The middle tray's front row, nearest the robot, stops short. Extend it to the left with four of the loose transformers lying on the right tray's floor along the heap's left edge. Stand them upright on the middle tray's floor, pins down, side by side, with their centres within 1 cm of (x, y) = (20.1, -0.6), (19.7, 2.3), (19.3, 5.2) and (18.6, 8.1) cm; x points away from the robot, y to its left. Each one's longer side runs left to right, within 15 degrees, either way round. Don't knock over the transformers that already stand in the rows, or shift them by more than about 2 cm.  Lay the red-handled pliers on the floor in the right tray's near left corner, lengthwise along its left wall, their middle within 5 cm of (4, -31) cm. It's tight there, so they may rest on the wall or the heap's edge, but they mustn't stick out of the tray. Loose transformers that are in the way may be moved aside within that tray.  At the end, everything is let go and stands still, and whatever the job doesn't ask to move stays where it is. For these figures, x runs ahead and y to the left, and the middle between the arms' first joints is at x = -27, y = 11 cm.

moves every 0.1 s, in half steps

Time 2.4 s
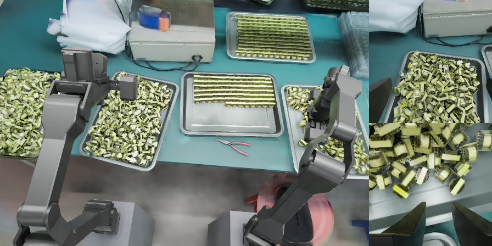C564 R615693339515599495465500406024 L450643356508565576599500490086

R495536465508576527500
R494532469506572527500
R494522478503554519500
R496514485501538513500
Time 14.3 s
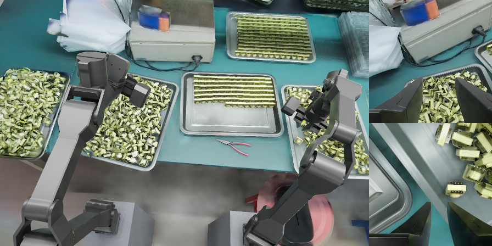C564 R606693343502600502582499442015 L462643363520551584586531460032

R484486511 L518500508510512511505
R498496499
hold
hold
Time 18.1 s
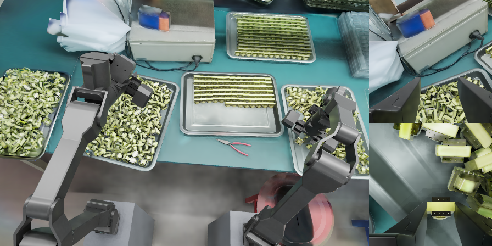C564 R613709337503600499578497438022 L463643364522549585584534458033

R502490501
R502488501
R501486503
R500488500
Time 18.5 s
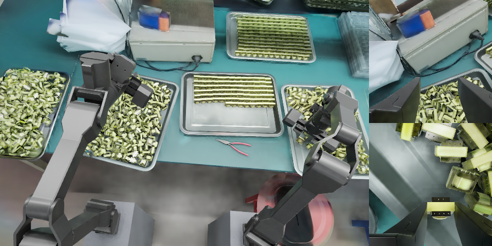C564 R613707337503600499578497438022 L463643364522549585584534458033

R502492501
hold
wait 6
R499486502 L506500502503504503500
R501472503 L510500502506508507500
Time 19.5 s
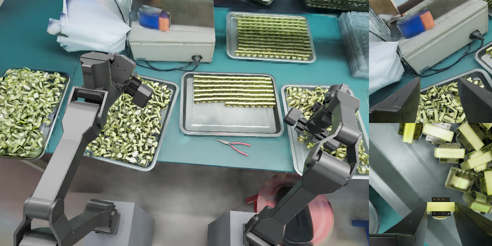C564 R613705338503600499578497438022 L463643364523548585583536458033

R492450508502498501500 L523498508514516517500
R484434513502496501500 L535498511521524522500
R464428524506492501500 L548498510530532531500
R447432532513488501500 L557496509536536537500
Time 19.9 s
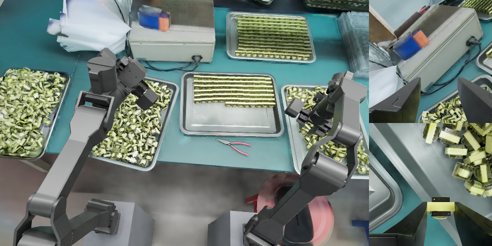C564 R609692341503600502581499441022 L471642366531538587567557451033

R426436540516486503500 L565496502546538544500
R413434545518484503500 L570494495552540546500
R393428541521480507500 L572492485558540551500
R380420536522476509500 L575490478564538554500
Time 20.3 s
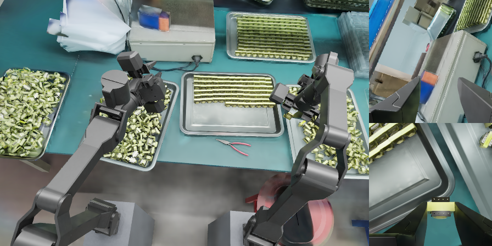C564 R590678350499599515587508452022 L485641365547519586529589465033

R367412526523474512500 L574492464571534552500
R358408515523472512500 L572490455577532553500
R355406498522470514500 L565488441581526550500
R354404485522470516500 L560488432583522549500
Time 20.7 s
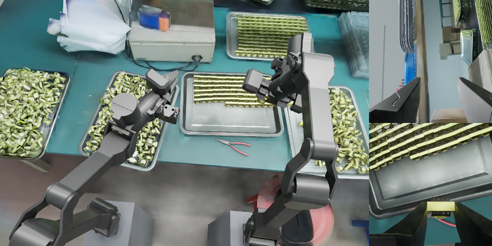C564 R562659352486595529594522472022 L499638355563494577491598515033

R358406465521470518500 L551490422584518543500
R363408454521468518500 L542488418584512538500
R375414442518468519500 L531490413582508533500
R387420434515470520500 L524490414580504528500
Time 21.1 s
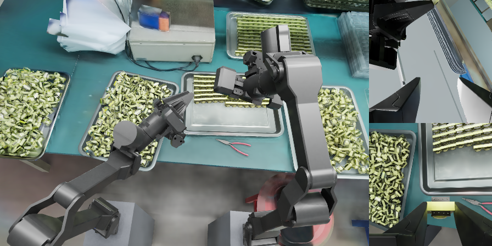C564 R535641343468587536593536496022 L507635338575472560472569567033

R406430429512474518500 L516490418571500522500
R417436429510474517500 L510492421565498517500
R436448436507478514500 L504494434554496512500
R448456443506482511500 L500494444546496509500
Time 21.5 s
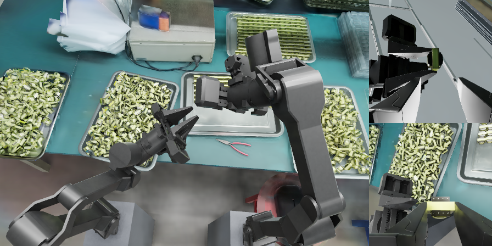C564 R519629330453581536588546514022 L509634323579458545466531589033

R467472460503488508500 L500498461531498505500
R479482473501492507500 L498498475521498502500
R492492488 L500500489510500502500
R498496495
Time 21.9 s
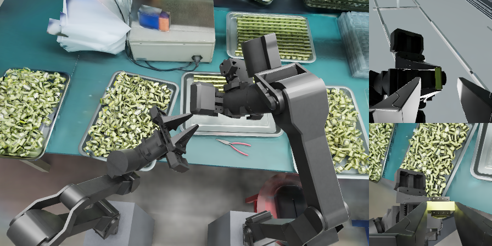C564 R516625325448578534585549519022 L509633319579454540465518592033

hold
hold
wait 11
L503494503
L508486508499502497500
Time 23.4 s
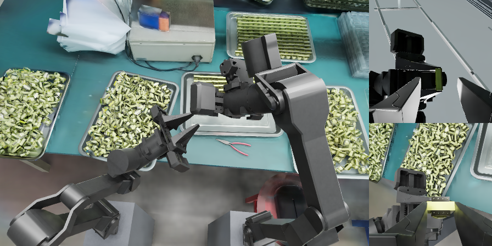C564 R516625325448578534585549519022 L510632319580454539465518592033

L514476513500502496500
L519468512500504496500
L518470514
L517478512
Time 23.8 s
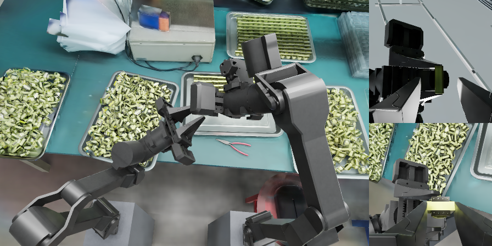C564 R516625325448578534585549519022 L513627322579452538467519592033

L512486507
L508490506
L504496502501500498475
L502498501501500498475
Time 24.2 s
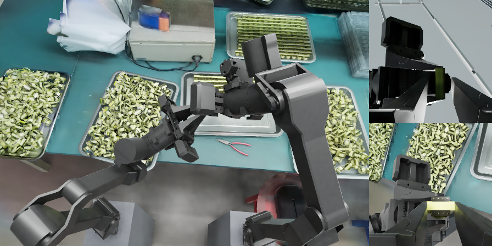C564 R516625325448578534585549519022 L515625322579452538468519593018

L502500501500500500488
L500500500500500500495
L499500502500500500495
L500502500500500500495
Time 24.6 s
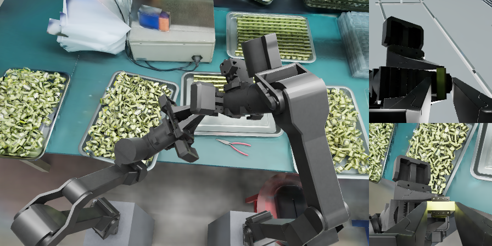C564 R516625325448578534585549519022 L515625322579452538468519593015

R500500500500500500514 L500500500500500500504
R500500500500500500511 L500502500
R505494498500500500507 L494504499
R513486495 L490506498
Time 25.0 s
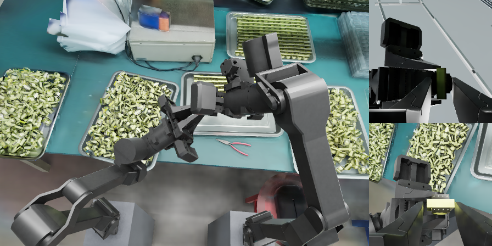C564 R516624325448578534585549518031 L514626323579452538467519593015

R524486506500508500500 L497514507490502502500
R533490519498514499500 L507516520481506503500
R544508545491526496500 L528522547465508505500
R550524561487534494500 L544524565455512504500
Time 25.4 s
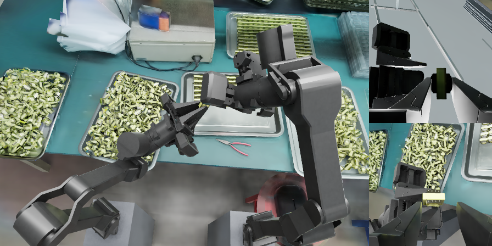C564 R523624330453580538587548506032 L517630329582460542470534589015

R567540577483542495500 L558532584441512505500
R581546585483548495500 L564538595434512506500
R598556590480554496500 L569550604423510506500
R612562589478558495500 L570558606415508505500
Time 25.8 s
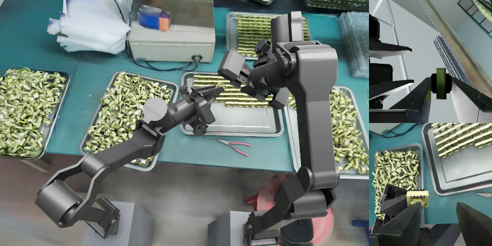C564 R541635347470587539585543469032 L530639349586487550473572564015

R627572583476562494481 L565574602407502504500
R635578576475564493481 L560580598404498505500
R642586564475564493492 L551592589400492505500
R645590554476564494508 L542594579396488503500
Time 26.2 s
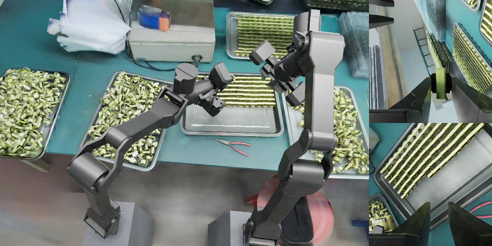C564 R568652360491594531564530429014 L541656368583525550469595504015

R642594539476562494500 L530596563398480504500
R640598530478560495500 L521598553399474507500
R631598515478556495500 L508596536405468509500
R621596507478554495500 L500592524409466509500
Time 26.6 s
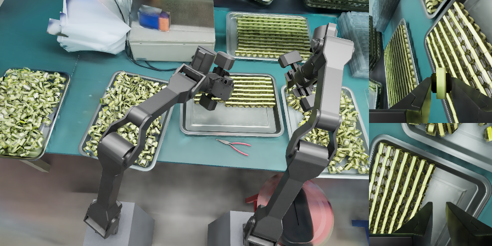C564 R595672364505599516531514406012 L544676377572560536472572437015

R609592499481548494500 L492584509416464512500
R599588493481544494500 L487576501421462512500
R585580489483538493500 L482562490432464512500
R574574486485534494500 L480558487439464515500
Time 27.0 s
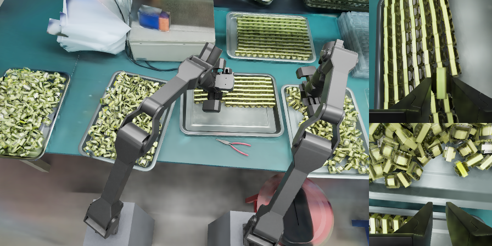C564 R614689362512599501503500400012 L540691377558580517489528405015

R557562483487528494500 L480544485451470514500
R547550487491522496500 L482536486460474511500
R532534492493514495500 L488522488473482508500
R522522494497510497500 L491514492482488505500
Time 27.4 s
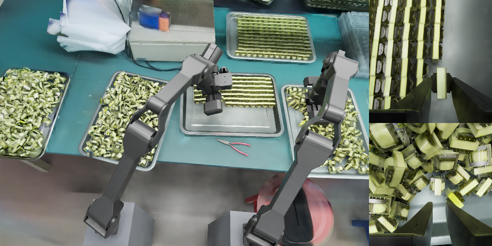C564 R622698359515599492489494401012 L537697374549587505503504400015

R511510496 L495506496492494503500
R503504499
hold
hold
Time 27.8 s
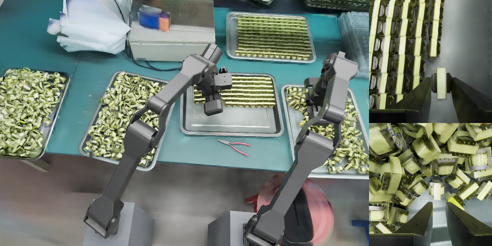C564 R622699359515599492488494401012 L537698374548588504505502400015

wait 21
R503508499 L504510500
R506516501 L506524502
R510528498497498501500 L512540503500502500500
R511534496 L515550504499504502500
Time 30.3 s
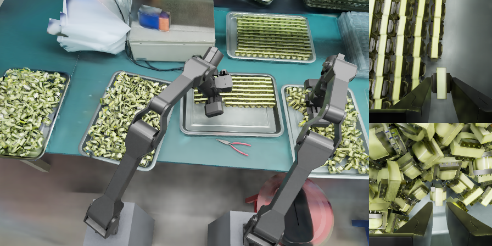C564 R623703359515599492488494401012 L538703374548588504505502400015

R508532497 L512544503
R504524500 L508534501
R503514499 L506520501
R501512498 L502512501498502499500
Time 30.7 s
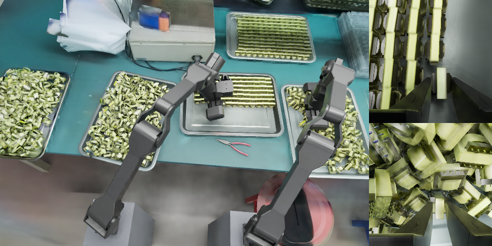C564 R624707358515599492488493401012 L540709374548588503503501400015

R501506498 L500506500
R500504500
R498504499500498500487
R498504499500498500487
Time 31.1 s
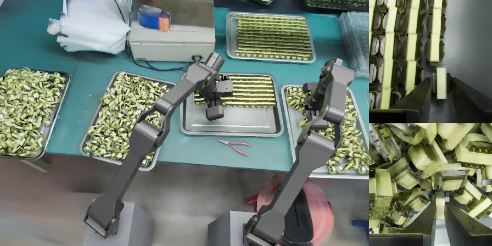C564 R624707359515599492489494401006 L540710374548588502503501400015

R498504499499500502494
R501504498499500502495
R501504498500500500495
R498504499500500500495
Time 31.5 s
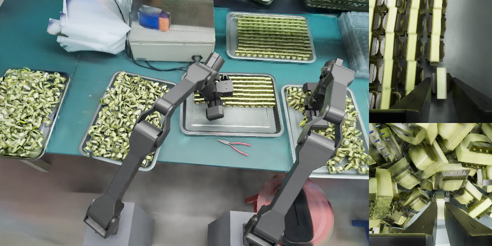C564 R624707359515599493489494401005 L540710374548588502503501400015

R501504498
R499504497
R501504498
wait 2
R498488499 L500500500500500500514
R499476502 L498498499499500502509
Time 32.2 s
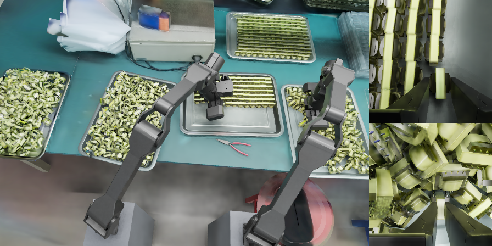C564 R625706359515599492489494401005 L540709374548587502502500400023

R497454501504498500495 L496486500502498501505
R492434503507494499495 L494474499
R485436504510492502495 L499458502504498495500
R478442506510488507495 L507444505508500491500
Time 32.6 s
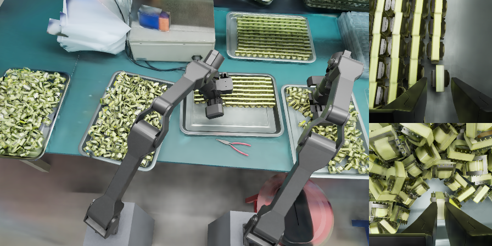C564 R623695359514599496492497400005 L539704375549587504503503400022

R468450504511484509495 L531454513517498486500
R465452505513482510495 L552464520524498480500
R459448504515480511495 L576470522528498471512
R456444505516480513495 L589470521530498465512
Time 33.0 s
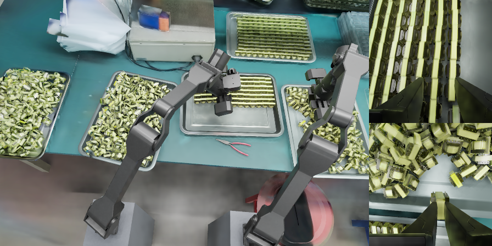C564 R616686360506600507504506400005 L551698379562576519507519402032

R451440503518476514495 L595456513533498458506
R450436500520474513495 L597444503535500454500
R447436497521474511495 L590432484535502450500
R448436495519474511495 L582422472534504447500
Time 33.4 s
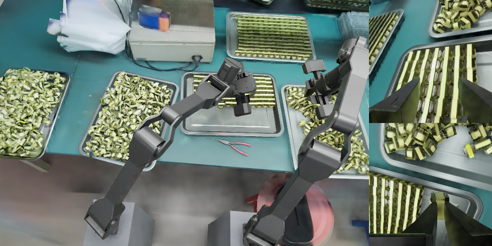C564 R607674360494598520519521404005 L569688379582546534517538409034

R447438492519476511495 L566416452530506445500
R449440491520476509495 L556408441530508445500
R451446492518478508495 L536412431525510448500
R456448490517478507495 L525414428523510451500
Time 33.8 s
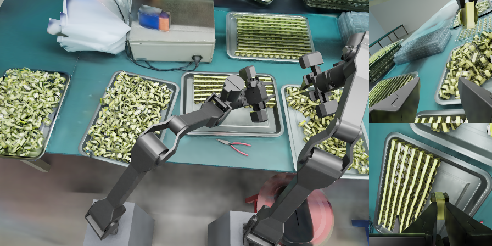C564 R597662359484594531531534412005 L580671368594506535528547416034

R463456490515482506495 L510426432518510458500
R467462490513486506495 L501438437516510463500
R479474493509490504495 L496456453509508473500
R487482494508494501495 L496470468507504483500
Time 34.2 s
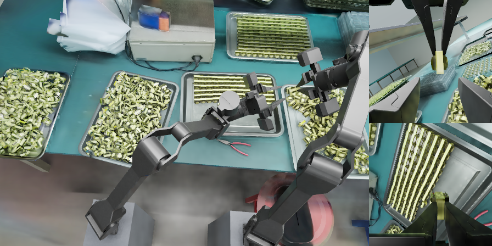C564 R592656358478591536537542417005 L581660357594481529535548419034

R492490499 L499484482503502493500
R496494498 L501492494
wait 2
L501496498
L501496498
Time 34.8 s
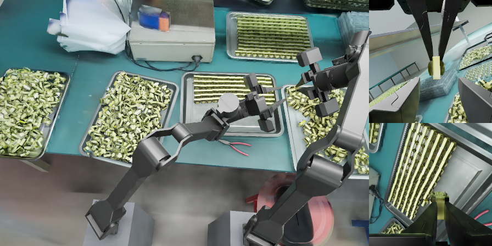C564 R591655358477590537538543418005 L580659356594479529535548420034

hold
hold
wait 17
L506498502
L512496503498500499500
